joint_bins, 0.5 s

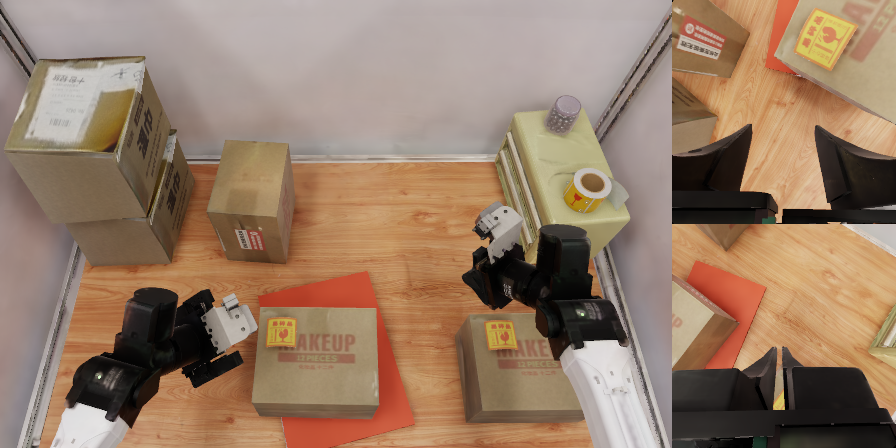R joints 3 75 69 -35 -30 -19, 348 -219 231, 62 52 -59, 60 -80 -7, 7. L joints -15 60 53 -42 18 46, 261 203 178, 52 -46 -72, -83 -46 -30, 72. Camera -6 -5 1027, 49 1 -87, 0 -100 -1

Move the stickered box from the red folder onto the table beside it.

143 118 95 148 99 104 0 150 104 83 160 168 175 255
